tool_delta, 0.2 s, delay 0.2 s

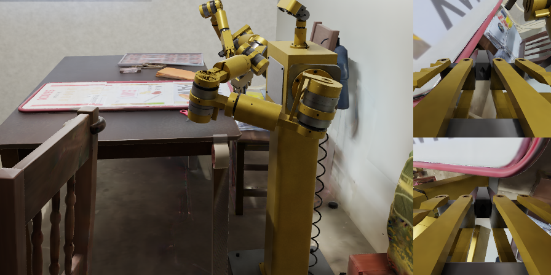R 132 508 2205, 20 85 -49, -8 51 86, 0. L 145 506 1912, 6 60 79, 71 -59 39, 0. Camera 542, 0 34 94, 100 0 0

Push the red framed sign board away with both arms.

R514505507500500500500 L504485502500499499500
